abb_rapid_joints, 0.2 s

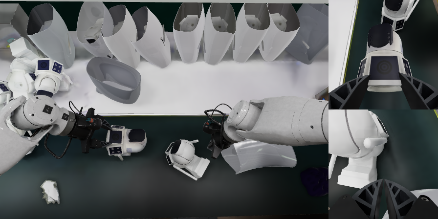R joints 29 -55 -74 -108 91 21 18, 326 -192 112, -7 24 -97, 88 -44 -17, 3. L joints 59 -21 -45 -107 -18 23 -66, 351 189 172, 2 -54 -84, -100 -3 -1, 54. Camera 149 -4 856, 41 -1 -91, 0 -100 1
T_ROB_R: MoveAbsJ [29.1,-55.0,-74.0,-107.9,90.9,21.3,17.7], vmax, fine, tool0;
T_ROB_R: g_MoveTo 2.6;
T_ROB_L: MoveAbsJ [58.6,-21.2,-45.5,-106.5,-18.2,22.7,-66.1], vmax, fine, tool0;
T_ROB_L: g_MoveTo 54.3;

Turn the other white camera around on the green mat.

T_ROB_R: g_MoveTo 2.0;
T_ROB_L: MoveAbsJ [66.6,-12.7,-47.9,-116.3,-30.2,31.6,-49.2], vmax, fine, tool0;
T_ROB_L: g_MoveTo 12.7;
